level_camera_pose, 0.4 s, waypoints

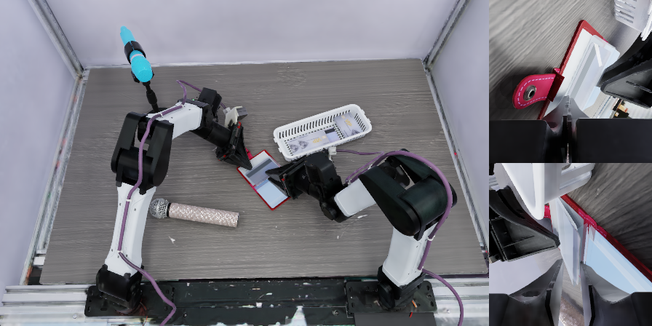R 56 935 487, -52 54 66, 32 84 -43, 16. L -11 944 527, 79 59 -18, 59 -81 -9, 0. Camera 960, -2 87 49, 100 2 0
R514734372448554566532584457016 L497736382579559482559419491000

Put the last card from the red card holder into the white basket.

R514734372448554566533584458011 L497737382578560482560420491000
